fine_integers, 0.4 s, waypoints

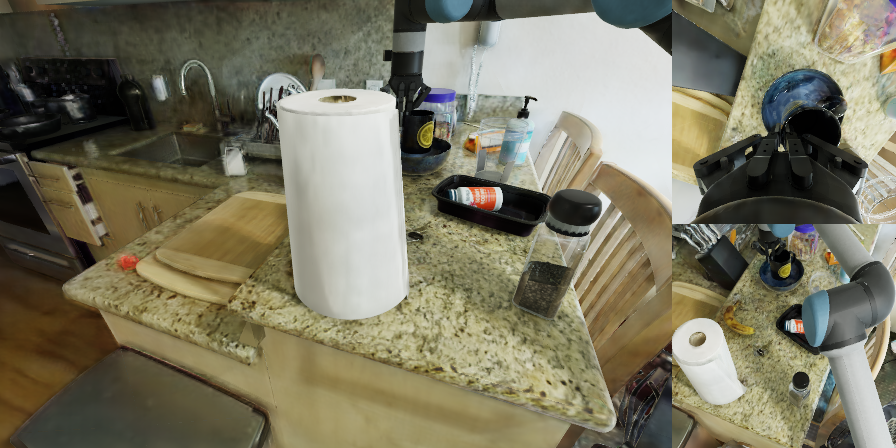R 855 93 143, -1 0 -100, -36 -93 1, 6. Camera 136 606 355, 78 -34 -52, -41 -91 -3
85497,9350,14256,30834,-5819,-153,598

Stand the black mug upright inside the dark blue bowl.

86384,8556,9920,30903,-5400,-36,7
